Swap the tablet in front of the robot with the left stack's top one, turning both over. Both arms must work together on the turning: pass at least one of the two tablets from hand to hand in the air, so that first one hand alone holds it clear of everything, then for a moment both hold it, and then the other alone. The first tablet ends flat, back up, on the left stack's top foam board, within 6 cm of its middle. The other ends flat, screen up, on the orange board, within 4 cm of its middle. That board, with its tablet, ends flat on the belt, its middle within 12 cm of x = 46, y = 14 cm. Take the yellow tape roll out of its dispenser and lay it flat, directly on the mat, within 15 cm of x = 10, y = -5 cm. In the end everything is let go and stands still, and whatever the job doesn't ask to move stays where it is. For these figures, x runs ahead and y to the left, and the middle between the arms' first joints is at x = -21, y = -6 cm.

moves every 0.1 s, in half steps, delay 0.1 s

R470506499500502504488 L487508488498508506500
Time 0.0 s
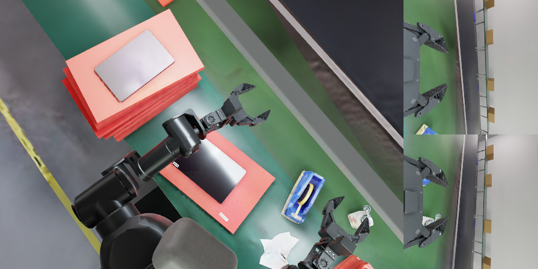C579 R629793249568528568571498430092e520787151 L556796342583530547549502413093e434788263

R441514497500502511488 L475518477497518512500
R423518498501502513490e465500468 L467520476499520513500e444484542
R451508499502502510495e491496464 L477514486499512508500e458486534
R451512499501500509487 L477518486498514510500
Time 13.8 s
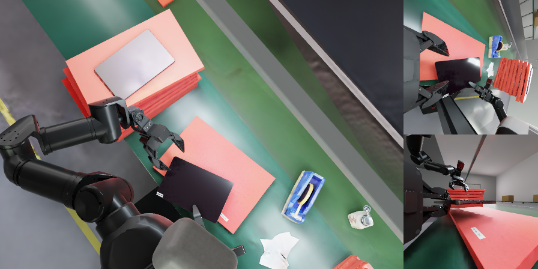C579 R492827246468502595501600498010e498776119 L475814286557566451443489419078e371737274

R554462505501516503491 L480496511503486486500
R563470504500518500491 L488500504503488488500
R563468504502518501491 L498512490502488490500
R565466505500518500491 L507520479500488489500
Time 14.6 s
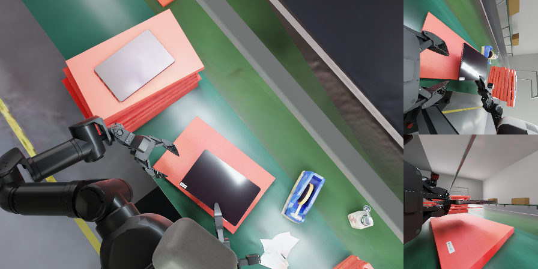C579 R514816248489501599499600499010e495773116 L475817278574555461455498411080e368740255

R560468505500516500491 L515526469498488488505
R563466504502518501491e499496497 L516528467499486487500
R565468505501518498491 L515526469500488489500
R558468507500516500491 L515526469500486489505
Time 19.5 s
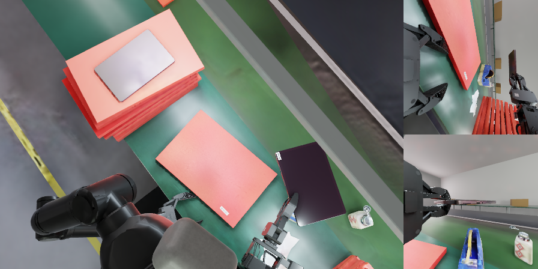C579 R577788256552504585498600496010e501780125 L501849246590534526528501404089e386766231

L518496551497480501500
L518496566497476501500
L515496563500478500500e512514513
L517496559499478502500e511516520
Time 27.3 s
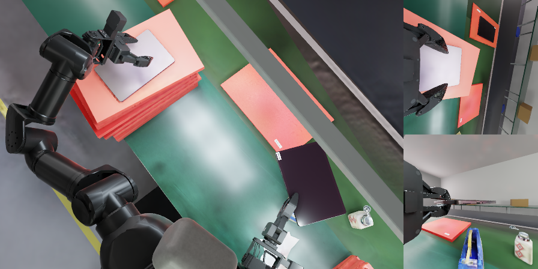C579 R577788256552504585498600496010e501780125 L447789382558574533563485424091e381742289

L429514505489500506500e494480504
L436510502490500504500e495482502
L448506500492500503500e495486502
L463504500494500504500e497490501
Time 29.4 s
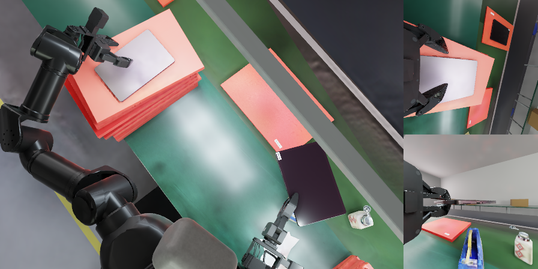C579 R577788256552504585498600496010e501780125 L430796382554580525563481425091e379739289

L501512498
L503514499
L501516498
L501516498
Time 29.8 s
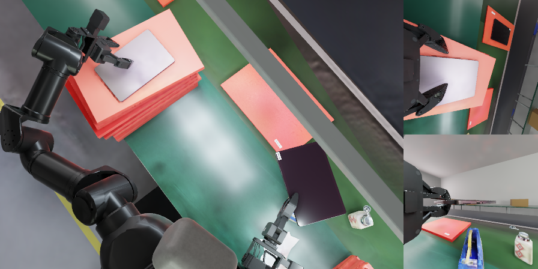C579 R577788256552504585498600496010e501780125 L431799382554581525563481425091e379740288

L500514500
L500500500
L500500500
hold
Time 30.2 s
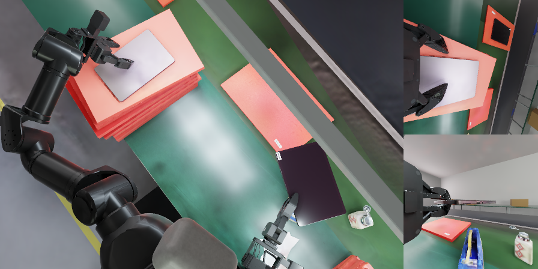C579 R577788256552504585498600496010e501780125 L431799382554580525563481425091e380740288

hold
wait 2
L504500495
L506498490500502500500
L510498487
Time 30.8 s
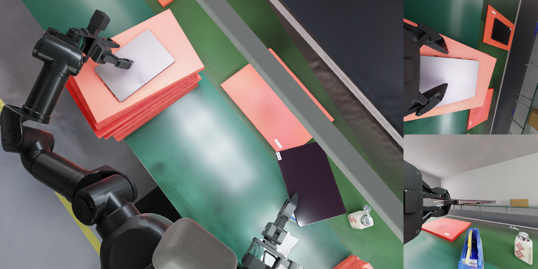C579 R577788256552504585498600496010e501780125 L431799381554580525563481425091e379740288

L511500485
L511500483
L513498484
L518498482
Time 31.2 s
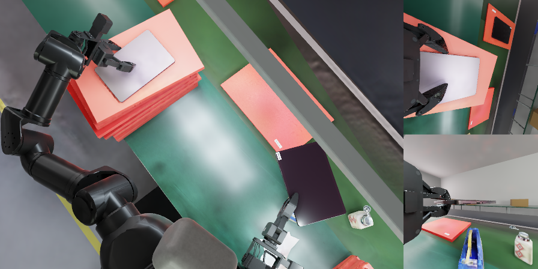C579 R577788256552504585498600496010e501780125 L433799379553581525563482425091e379741287

L521498481
L519498480
L519498480
L519498480
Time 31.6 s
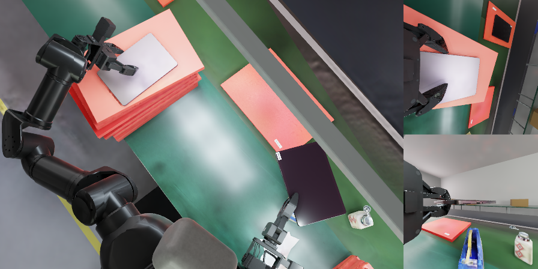C579 R577788256552504585498600496010e501780125 L435799376553581525563482425091e379743285

L521498481
L519498480
L519498480
L519498480
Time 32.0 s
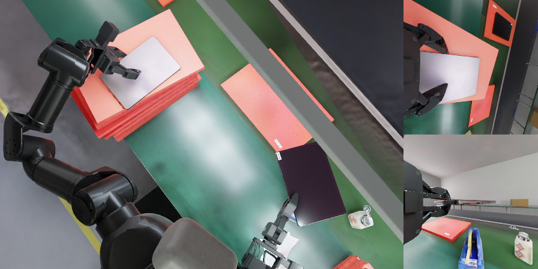C579 R577788256552504585498600496010e501780125 L438799372553581525563482425091e379745283

L521498481e495498491
L521498481e493496491
L515500480
L515498480
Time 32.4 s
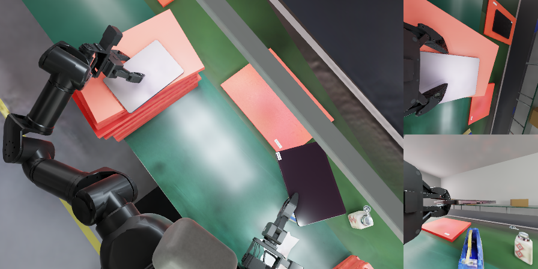C579 R577788256552504585498600496010e501780125 L441799369553581525563481425091e378746282

L517498479
L519498480
L518498483e494496493
L514498486e492490494
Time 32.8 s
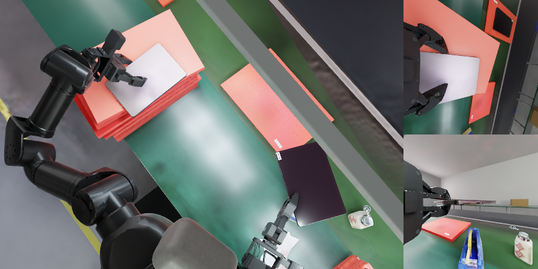C579 R577788256552504585498600496010e501780125 L444799366554581525563481425091e378747281

L509500489
L510500487
L513500484
L512500487
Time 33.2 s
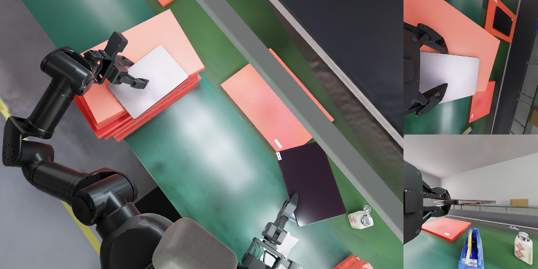C579 R577788256552504585498600496010e501780125 L445799364553581525564482425091e378746280

L508500492e493490497
L507500494e493488497
hold
hold
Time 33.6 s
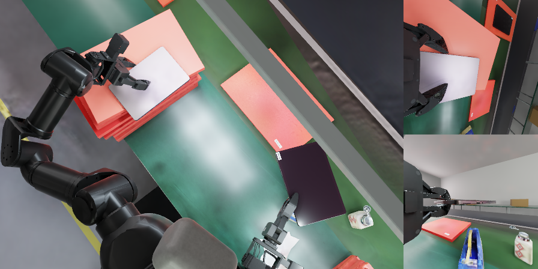C579 R577788256552504585498600496010e501780125 L446799363554580525563481425091e377745280

hold
L494490504
L489480511
L488460514
L489446515
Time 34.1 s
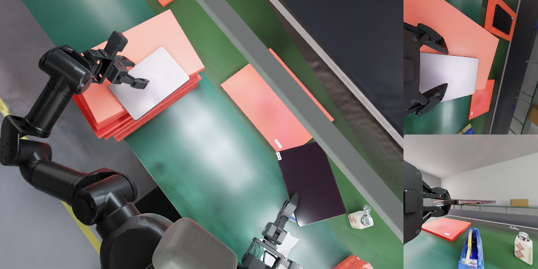C579 R577788256552504585498600496010e501780125 L445797363554580524563480425091e376744280

L507454499518506499500e479478478
L520472482534512501500e468494437
L517490464535514504492
L523488464536514502492
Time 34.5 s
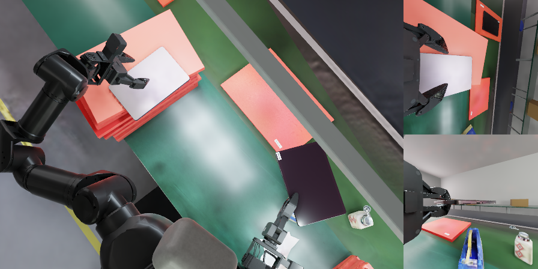C579 R577788256552504585498600496010e501780125 L448789362556576533558492419090e373742274

L526488463536514502488
L527490461536514502491
L527490461534514501490
L526492459534514501493
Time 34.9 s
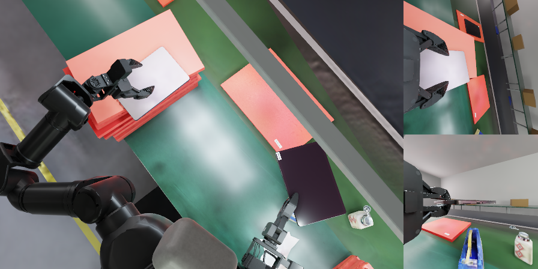C579 R577788256552504585498600496010e501780125 L453785356559566546549516414078e370743258

L527492461534514501490
L526494459532514500493
L519496458533512503490
L514500456533508505492
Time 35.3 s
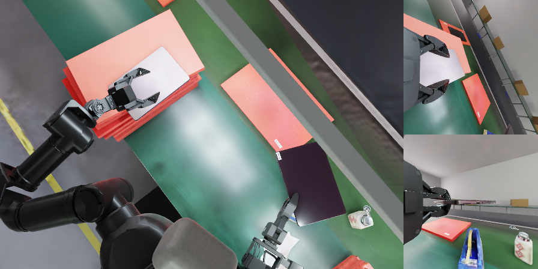C579 R577788256552504585498600496010e501780125 L459781349564552556540539417068e369742242

L502506453531504509490
L490512450530502510493
L477520445529498514491e495432444
L467524443530494517493e493418454
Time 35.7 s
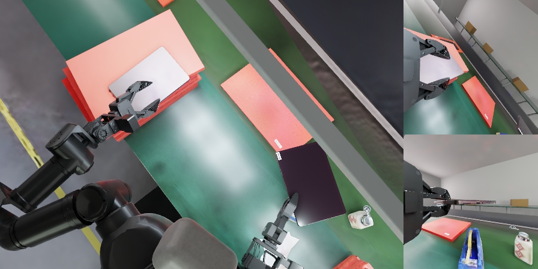C579 R577788256552504585498600496010e501780125 L458781340561539568534565432057e369734227

L465528438527494520490
L462528439527492518493
L466526445530490517491e499448487
L466530447527490518494e492456508
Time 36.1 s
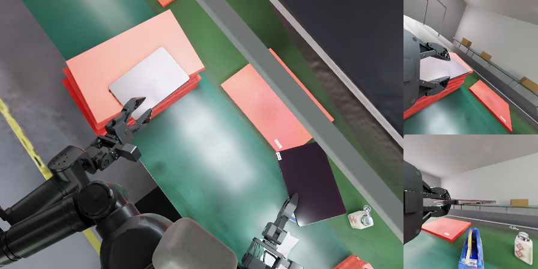C579 R577788256552504585498600496010e501780125 L451784331553530579528582450048e370724219

L480534449524492521494
L482532460525486519500
L493528471524482516500e503546508
L498530480524482516500e502562522
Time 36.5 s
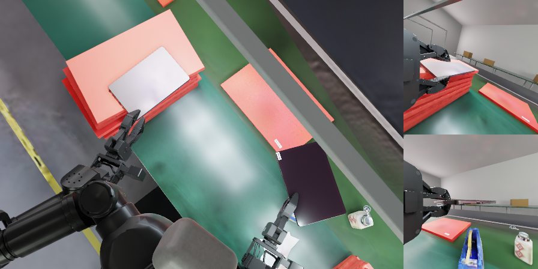C579 R577788256552504585498600496010e501780125 L445789323541520589517594471042e370723218

L513520484512494507500
L508518486510492506500
L501512492519488512500e509556515
L503518488515488511500e510558524
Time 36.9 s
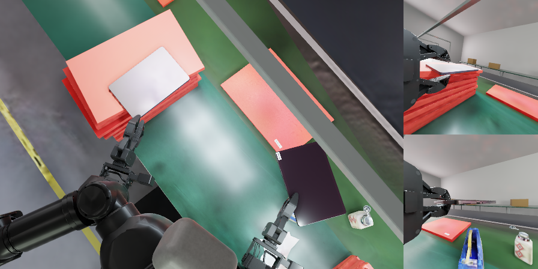C579 R577788256552504585498600496010e501780125 L445793320531512594510598484041e371733220

L513512490507496505500
L508510492507496503500
L502508494514492508500e513542512
L500514494513490510500e515548517
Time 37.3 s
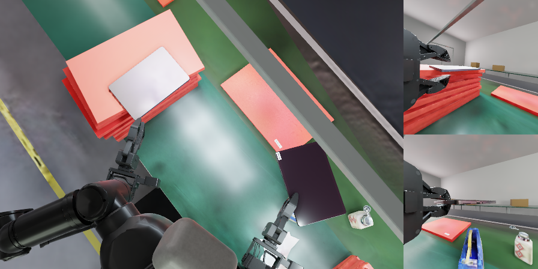C579 R577788256552504585498600496010e501780125 L445795319525506597505600492041e373741222

L510512491513494510500
L507508494508496506500
L503504497
Le495502513
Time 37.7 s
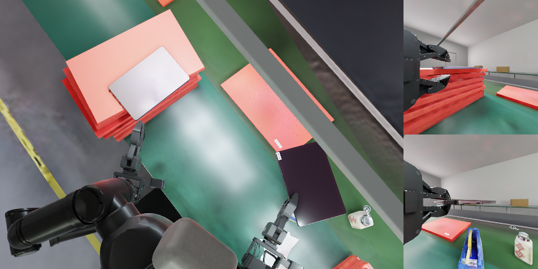C579 R577788256552504585498600496010e501780125 L445797318520501598499600499041e376749224

Le494500515
L506498500
L504498500
hold
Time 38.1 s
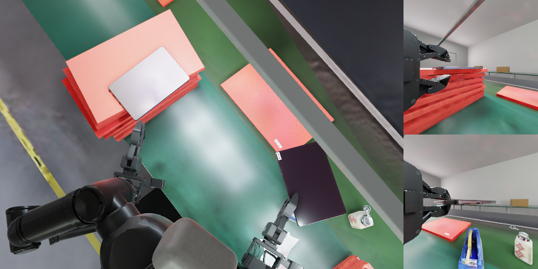C579 R577788256552504585498600496010e501780125 L445797318520501598499600500041e376749225

hold
hold
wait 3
L502500520
L507500540
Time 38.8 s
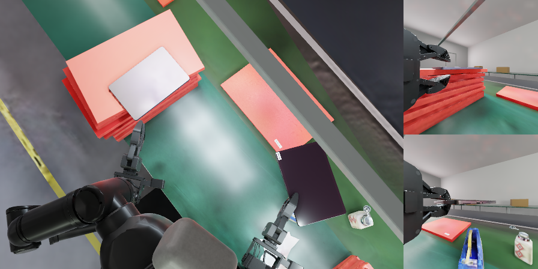C579 R577788256552504585498600496010e501780125 L446797318520501598499600499041e376750226

L510496550
L509498547e498518540
L510498545e500518543
L511496546
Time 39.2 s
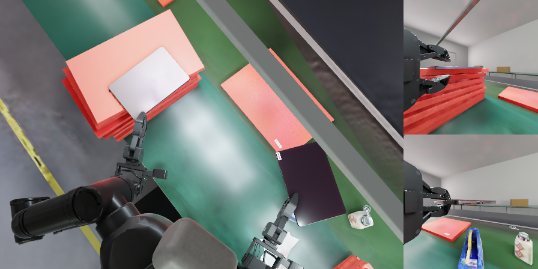C579 R577788256552504585498600496010e501780125 L448798328520501598499600499041e376754233

L510496545
L507498546
L505498530501500498460
L501496513501500498460
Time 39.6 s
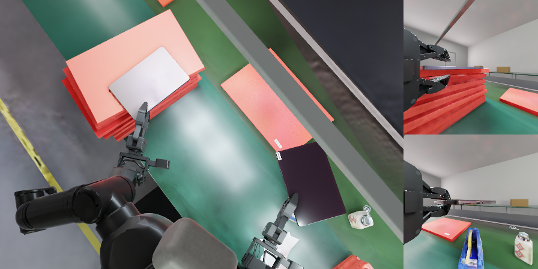C579 R577788256552504585498600496010e501780125 L449797336520500598500600500031e377756238

L499498502500500500470
L500500500500500500489
L500502500499500502492
L500500500499500502492
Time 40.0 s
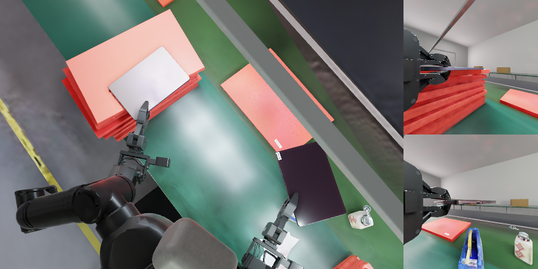C579 R577788256552504585498600496010e501780125 L449797336520500598500600500010e377757238

L500500500500500500492
L500498500
L501476503
L501454503
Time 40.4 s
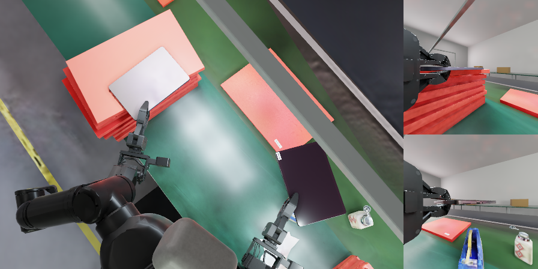C579 R577788256552504585498600496010e501780125 L449796336520501598500600498010e376756239

L500440504
L502430505
L502450505
L503472503
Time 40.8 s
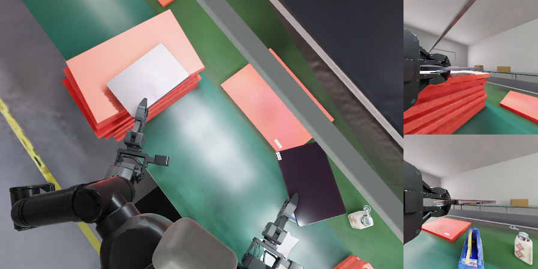C579 R577788256552504585498600496010e501780125 L449789336520503598500600497010e374753240

L501486503
L501486503
L501486503
L501486503
L501488503
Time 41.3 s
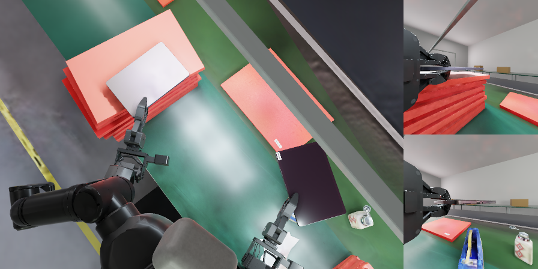C579 R577788256552504585498600496010e501780125 L450787336520502598500600498010e374753241

L499490502
L499494502
hold
hold
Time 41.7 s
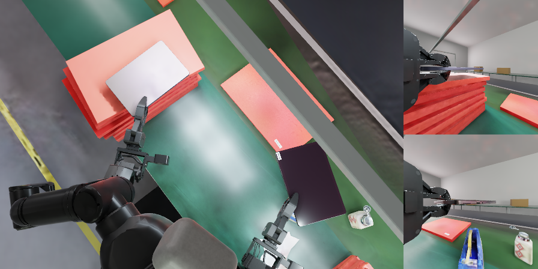C579 R577788256552504585498600496010e501780125 L450786337520501598500600499010e374752242

hold
L531494498503512499492
L561488495504522495492
L574486494504526495492
L540496497501514498492
L545496497502514496492
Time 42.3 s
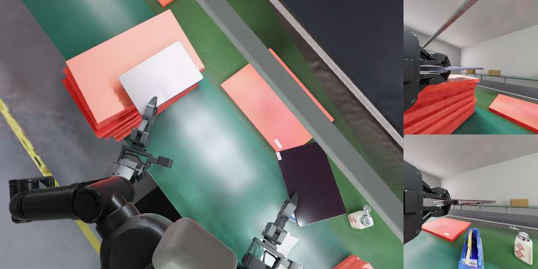C579 R577788256552504585498600496010e501780125 L461783336534497594503600502010e373752247

L561494493502522494492
L577488493505526493492
L541492500503514497492
L544494499502514496492
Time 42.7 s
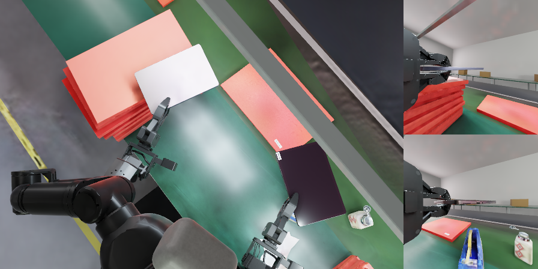C579 R577788256552504585498600496010e501780125 L471782335546494589506600504010e373752252

L560494497502520496492
L575488496502526494492
L544494499502516496492
L544494503502514496492
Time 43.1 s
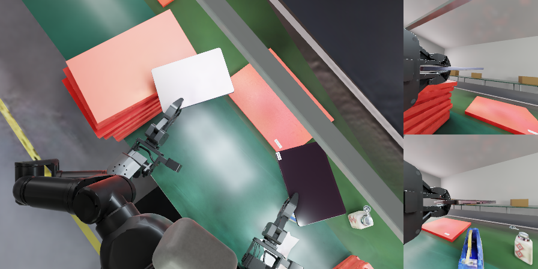C579 R577788256552504585498600496010e501780125 L483780334557491581510599504010e375753259

L561496504498520495492
L576490503498526495492
L543494505501514498492
L544496508500514496492
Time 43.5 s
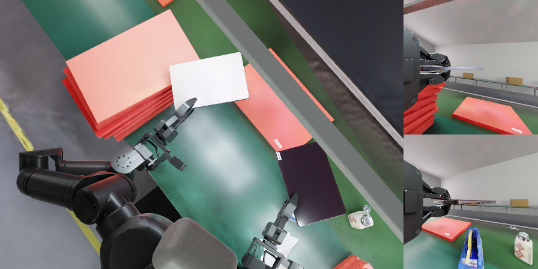C579 R577788256552504585498600496010e501780125 L494779334568490573513599502010e377754266

L562500508496520494492
L573492511496524494492
L546494510497514497492
L546494510497514497492
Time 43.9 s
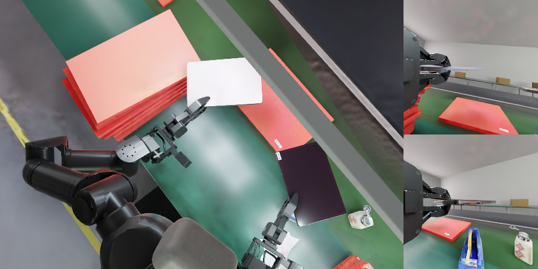C579 R577788256552504585498600496010e501780125 L505779335576489563516599498010e380755274

L561500510495520496492
L573492511496526494492
L546496510497516497492
L546496510497514497492
